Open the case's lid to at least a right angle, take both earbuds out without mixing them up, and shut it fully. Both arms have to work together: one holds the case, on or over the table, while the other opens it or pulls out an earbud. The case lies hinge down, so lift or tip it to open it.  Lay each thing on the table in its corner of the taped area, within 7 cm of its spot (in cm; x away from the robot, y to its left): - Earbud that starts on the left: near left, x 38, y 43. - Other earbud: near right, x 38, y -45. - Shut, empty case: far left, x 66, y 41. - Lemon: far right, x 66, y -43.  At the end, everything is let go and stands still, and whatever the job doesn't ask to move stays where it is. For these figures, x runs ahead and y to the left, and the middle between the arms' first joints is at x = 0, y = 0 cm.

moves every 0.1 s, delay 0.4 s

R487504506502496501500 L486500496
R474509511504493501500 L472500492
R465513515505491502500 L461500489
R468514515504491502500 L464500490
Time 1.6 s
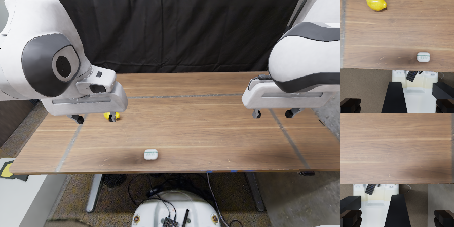C547 R571586327500600498600500500079e571499214 L445588326502600497600498504078e446498213

R470511515504492503500 L467500491
R469511515504492502500 L466500491
R467511515504491502500 L478499494
R469512515504491502500 L493499497
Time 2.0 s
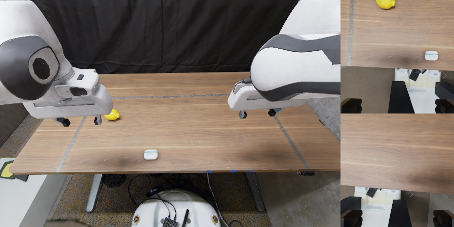C547 R561590331498600503599501510077e572497218 L434588323502600497600498504077e446499211

R469511515504491502500 L503500500
R469511515505492502500
R468511514505492502500
R468512514504491502500
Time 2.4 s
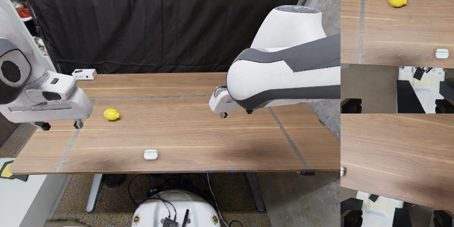C547 R548594337495600508597503523077e573495226 L423588320502600497600498504077e447500210

R468512515504491502500
R468511516504491503500
R469511515504492502500
R469512514504492502500
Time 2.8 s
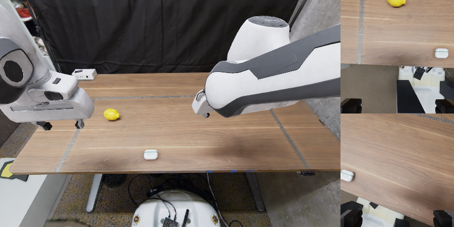C547 R536598343491599514593503535077e571493236 L424588320502600497600498504077e447500210

R468511515505491502500
R468512515505491502500
R468512515504491502500
R468511515504491502500
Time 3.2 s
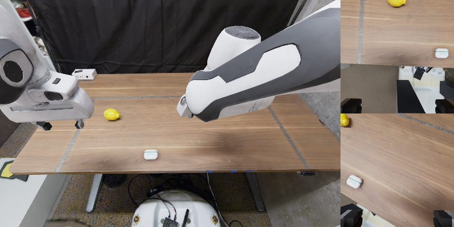C547 R523603348486597518588504547078e568492248 L424588320502600497600498504077e447500210

R468511515504492503500
R469511515504492503500
R468512514504491502500
R468511515505491502500
